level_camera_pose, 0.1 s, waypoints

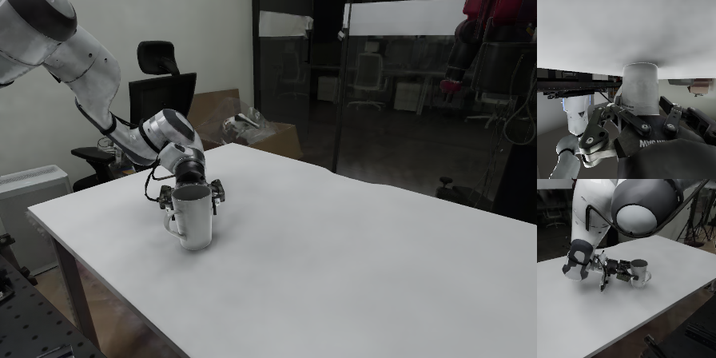R -163 361 617, 25 26 -93, 97 -1 25, 88. Camera 432, 0 40 92, 100 -1 0
R459590404525526407597499525088

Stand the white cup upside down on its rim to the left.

R459592401526527407596500527088
